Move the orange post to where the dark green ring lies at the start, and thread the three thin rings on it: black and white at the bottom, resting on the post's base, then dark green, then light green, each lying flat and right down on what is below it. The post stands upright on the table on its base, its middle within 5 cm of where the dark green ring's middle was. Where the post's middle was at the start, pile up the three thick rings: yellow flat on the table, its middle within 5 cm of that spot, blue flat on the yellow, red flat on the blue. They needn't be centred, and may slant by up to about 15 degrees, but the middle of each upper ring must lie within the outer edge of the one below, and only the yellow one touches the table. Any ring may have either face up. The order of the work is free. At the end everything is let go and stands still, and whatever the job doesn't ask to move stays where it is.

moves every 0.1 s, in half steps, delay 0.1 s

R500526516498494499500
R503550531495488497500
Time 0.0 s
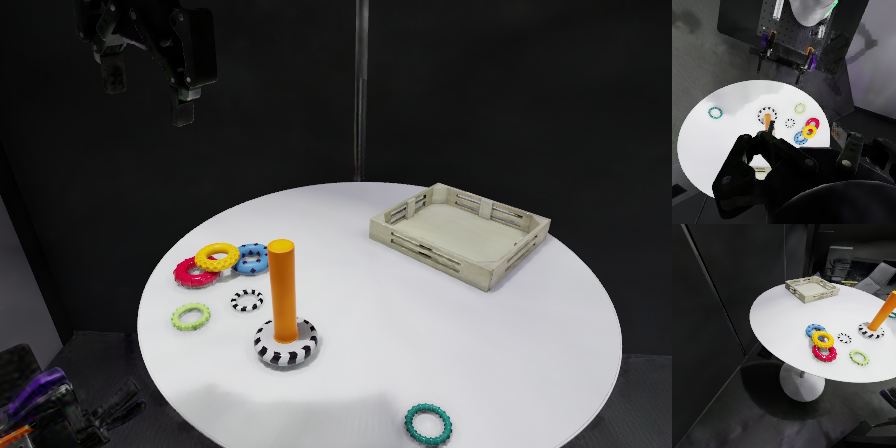C529 R453530359481598511416478550087e368456285

R505570544493482496500
R507584554491478495500
R508590555490476492500
R511590554490476492500
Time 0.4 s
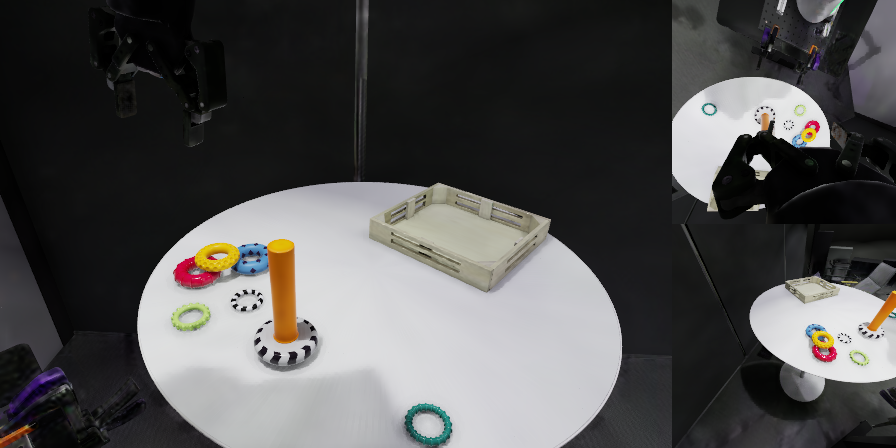C529 R453540366482598506412481544087e372455289

R511570538492480493500
R511568538492480493500
R513570539492480493500
R512576545493478492500
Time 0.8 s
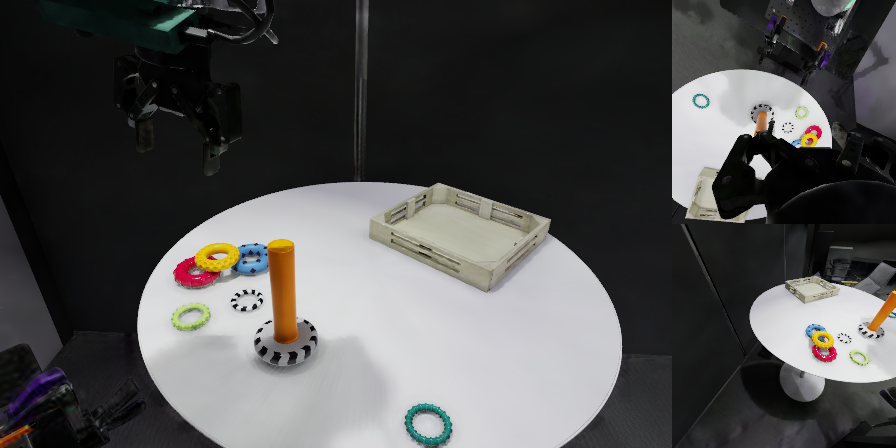C529 R454551373483599501408484536087e378453296

R509564537493480492500
R511568538492480493500
R512572541492478493500
R513578546492476493500
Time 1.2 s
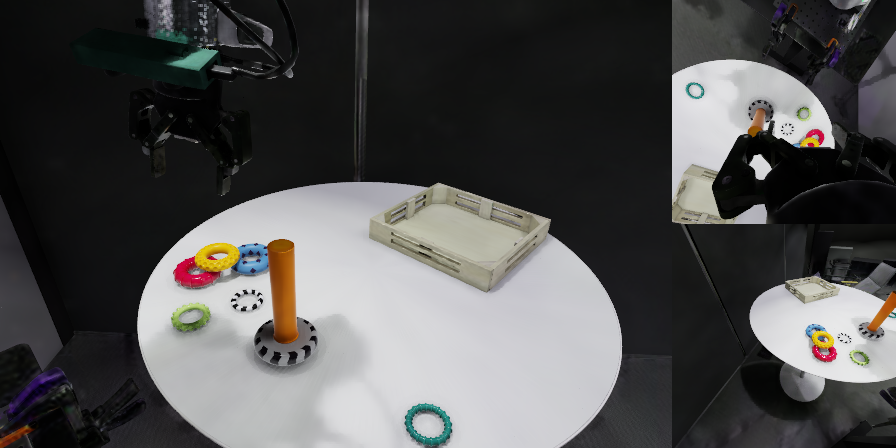C529 R454561379485599496405487528087e383452303

R513564539494480494500
R513566542492480493500
R518568546492480493500
R518572554493476492500
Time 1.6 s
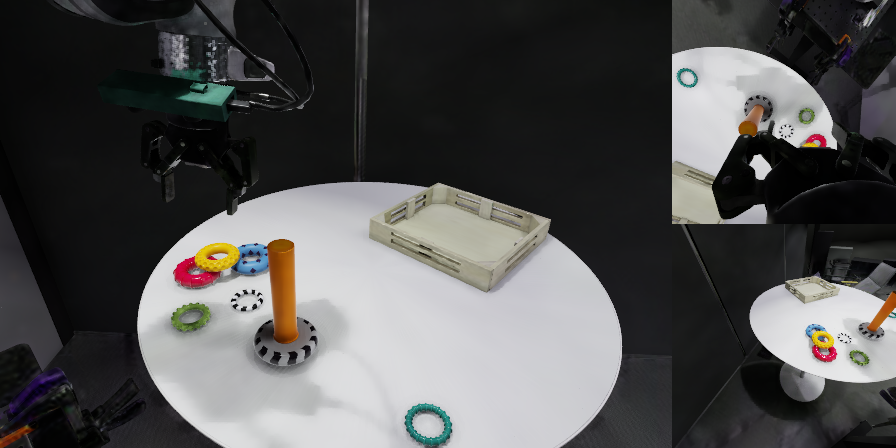C529 R454571384488599492403490520087e389453312

R518560546494480494500
R517564548492480493500
R519568552492478493500
R519574556492476493500
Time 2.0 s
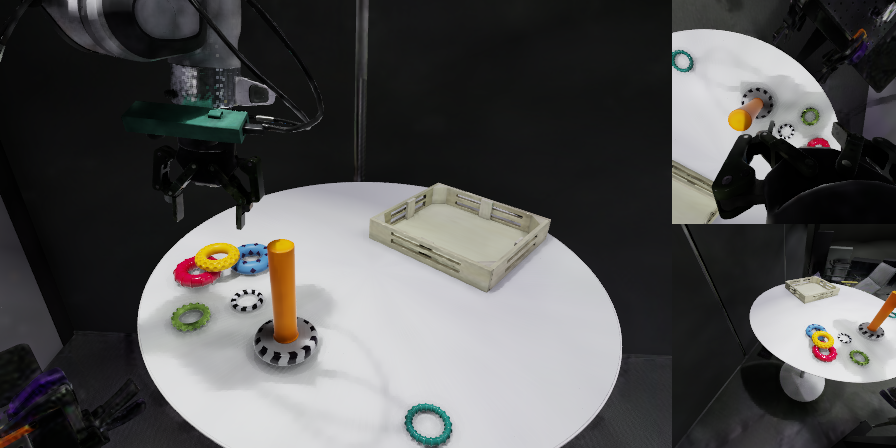C529 R455581390491599487401492512087e394455321

R517562548494480494500
R518566551494480494500
R518570554492480493500
R520576559492476493500
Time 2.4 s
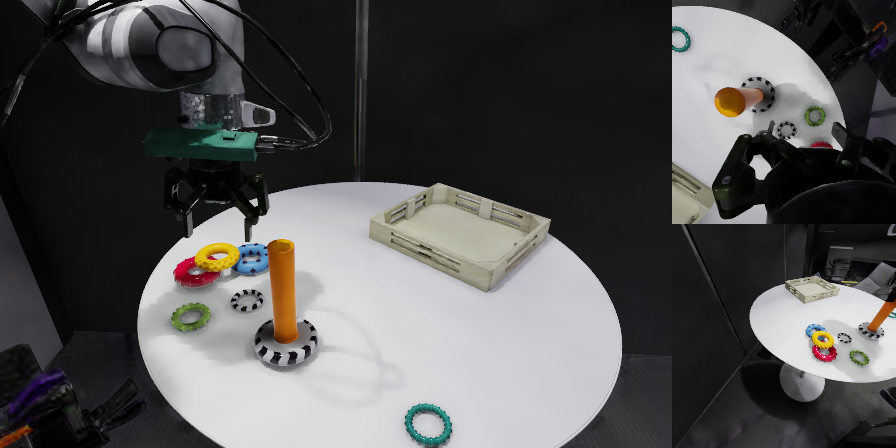C529 R455591397494598483400495503087e399458331

R516562550494480494500
R517568553493480496500
R518570554494480494500
R519572556494478494500
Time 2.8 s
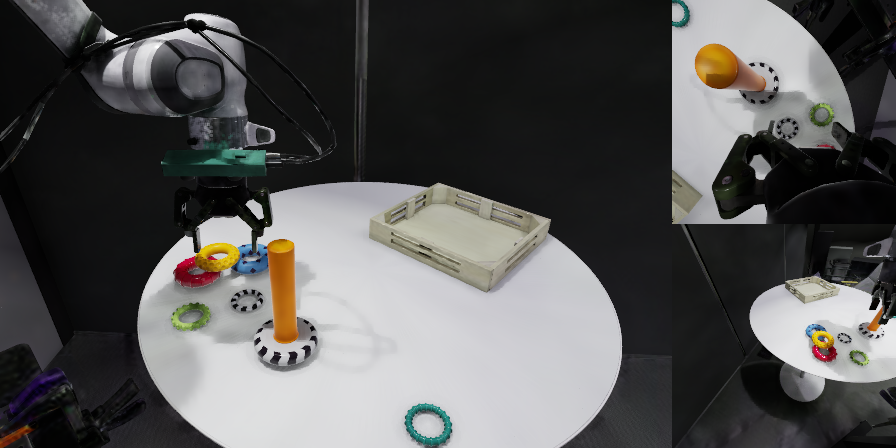C529 R456601403498598479400497494087e404463340

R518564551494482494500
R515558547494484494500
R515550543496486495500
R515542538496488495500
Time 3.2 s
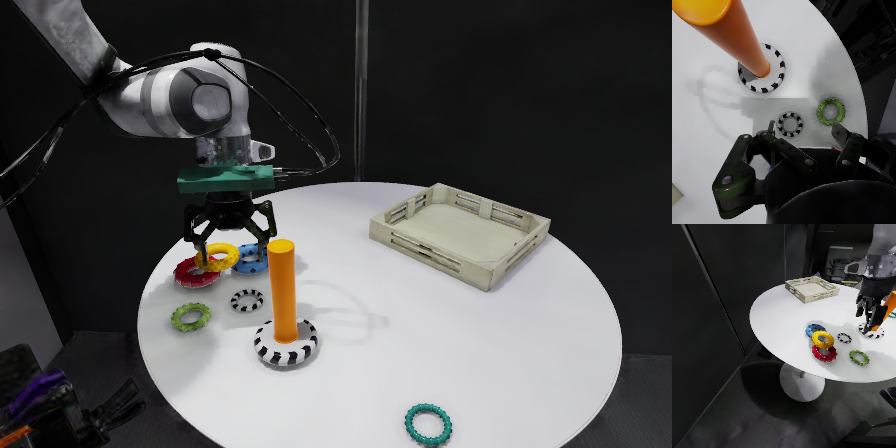C529 R457610409501597476401498486087e407469348

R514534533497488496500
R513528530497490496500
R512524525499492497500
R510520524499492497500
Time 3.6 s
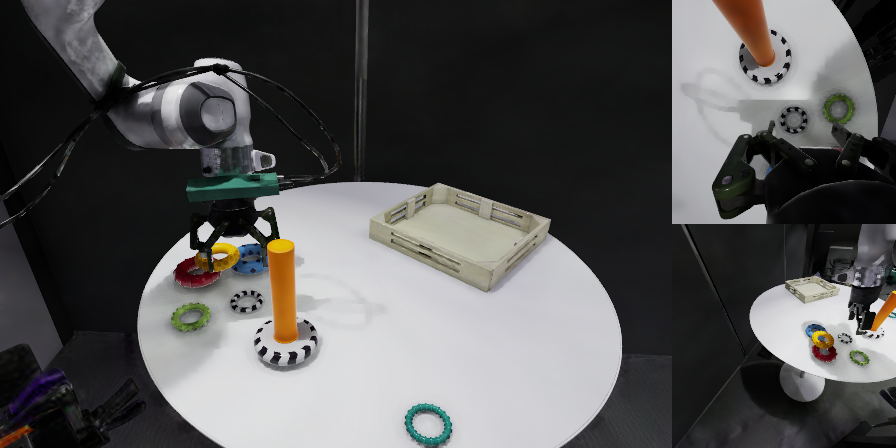C529 R457615412503597474402498482087e409472353

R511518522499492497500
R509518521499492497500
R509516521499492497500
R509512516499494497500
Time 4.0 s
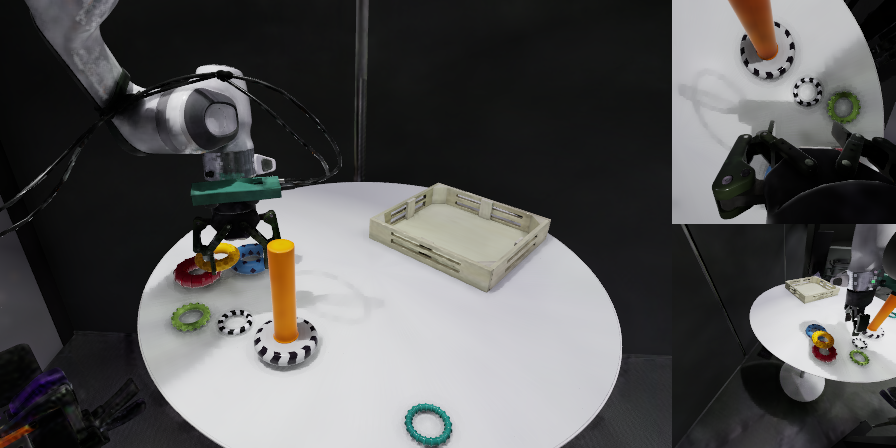C529 R457617414504596474402498480087e410475355

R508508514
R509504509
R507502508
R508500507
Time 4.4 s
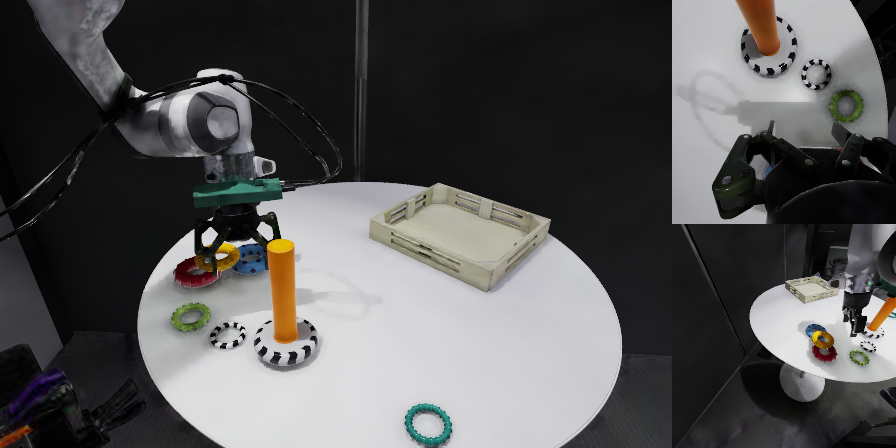C529 R458618414505596473402499479087e410476356

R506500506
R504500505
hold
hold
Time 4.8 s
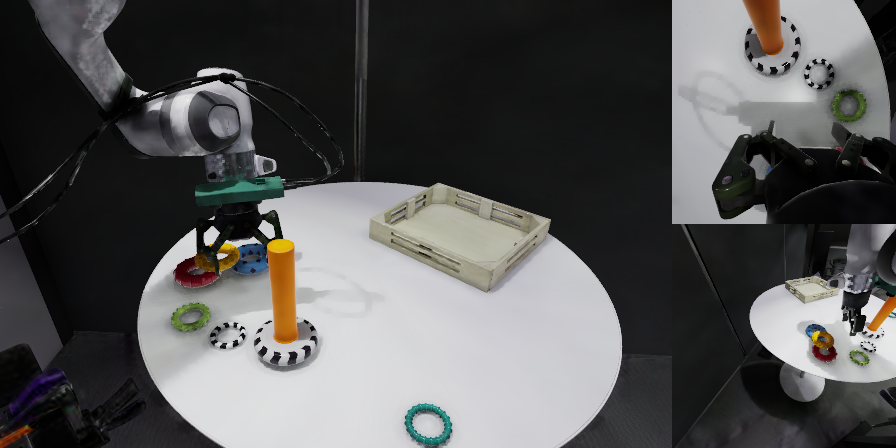C529 R459618415506596473403499478087e410476356

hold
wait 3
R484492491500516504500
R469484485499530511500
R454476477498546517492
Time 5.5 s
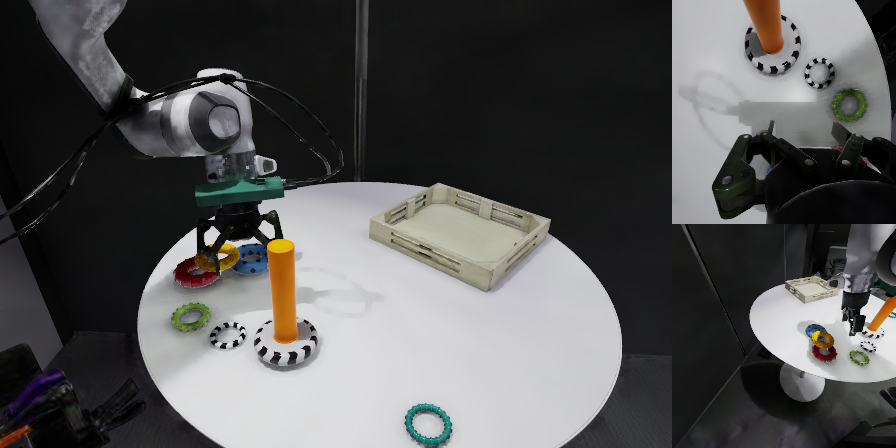C529 R458618415504596474402499481087e410476356

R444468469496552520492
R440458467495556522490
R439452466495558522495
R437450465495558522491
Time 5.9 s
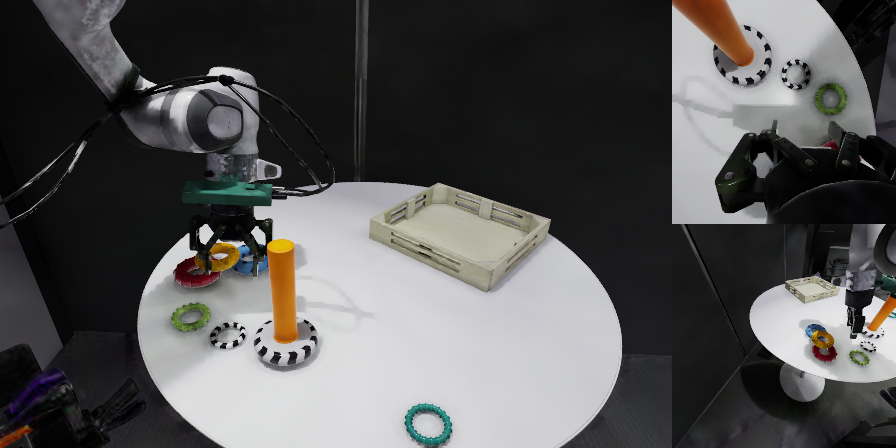C529 R451616412489596473401490506074e411475355

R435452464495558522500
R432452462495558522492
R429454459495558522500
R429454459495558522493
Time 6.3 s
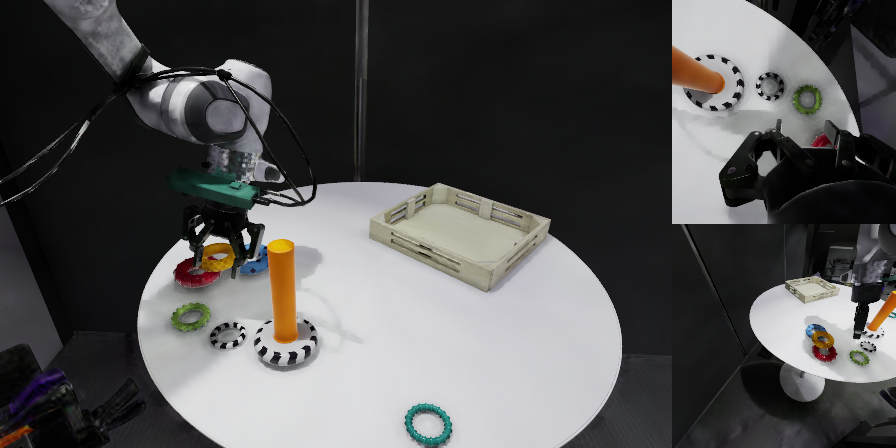C529 R446613410475594475406482529067e411473352

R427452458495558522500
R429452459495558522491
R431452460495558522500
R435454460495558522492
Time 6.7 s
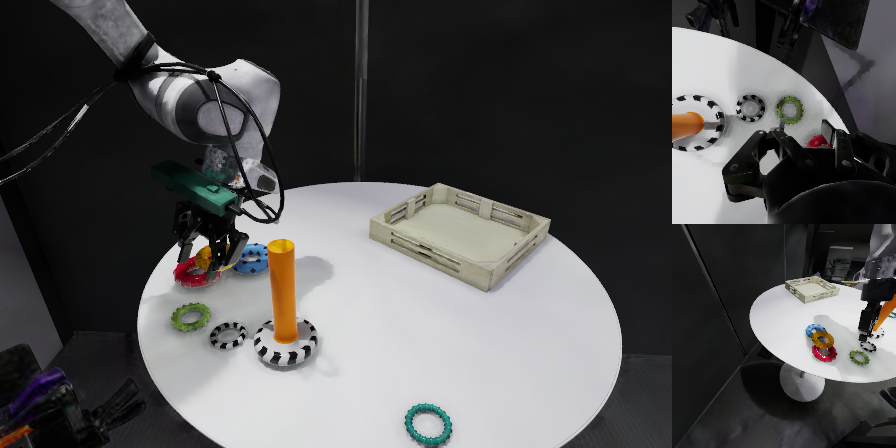C529 R437609406459589483421474556056e410469347

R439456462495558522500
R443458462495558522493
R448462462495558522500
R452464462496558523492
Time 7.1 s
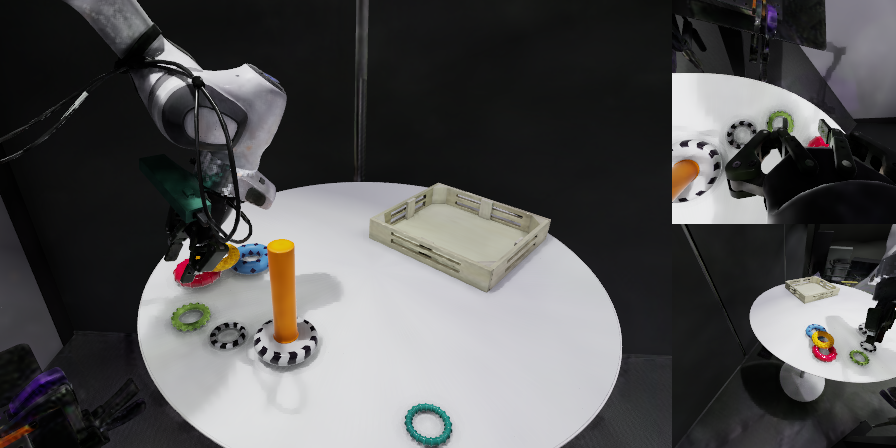C529 R432606403447585493442470575047e410466343

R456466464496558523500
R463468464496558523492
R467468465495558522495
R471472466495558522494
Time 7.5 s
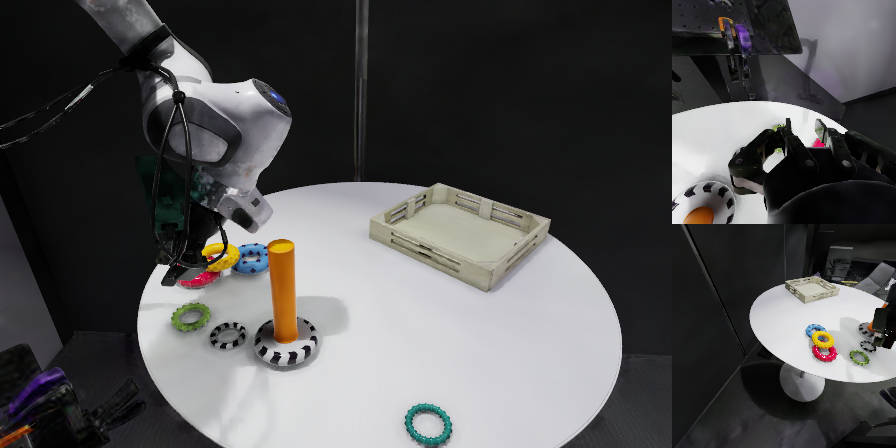C529 R428605399440579507466467588039e410464339

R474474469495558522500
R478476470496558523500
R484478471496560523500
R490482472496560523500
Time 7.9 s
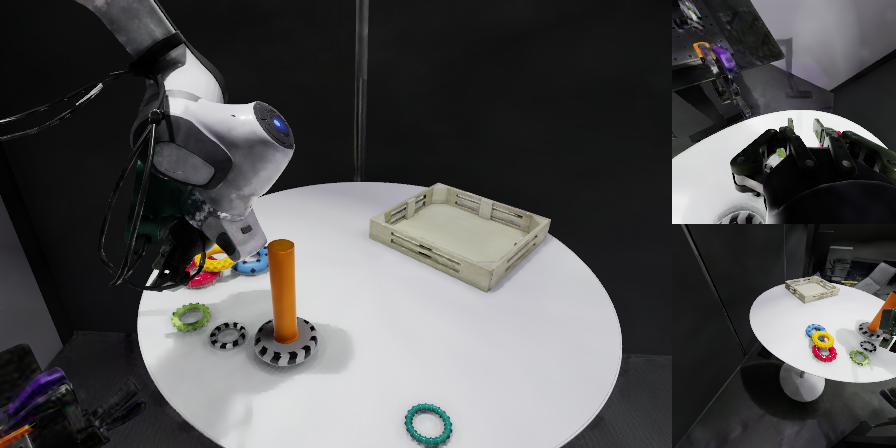C529 R427605396436574522494467594036e410463336

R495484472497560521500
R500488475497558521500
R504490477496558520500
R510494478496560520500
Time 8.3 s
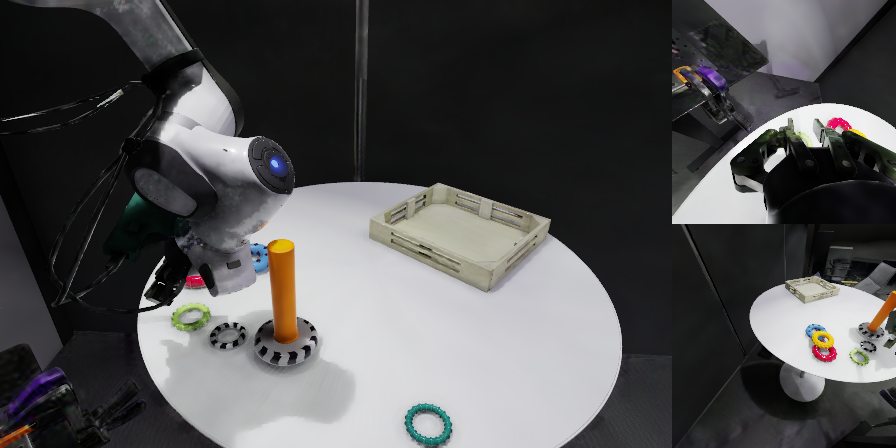C529 R429606392437568537522470593036e411462333

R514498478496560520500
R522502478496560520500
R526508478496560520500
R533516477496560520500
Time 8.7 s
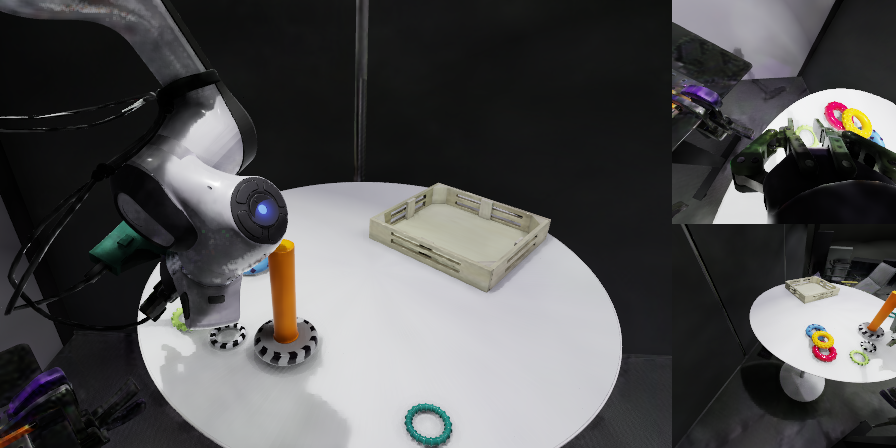C529 R432607390443564552549475584036e414463332

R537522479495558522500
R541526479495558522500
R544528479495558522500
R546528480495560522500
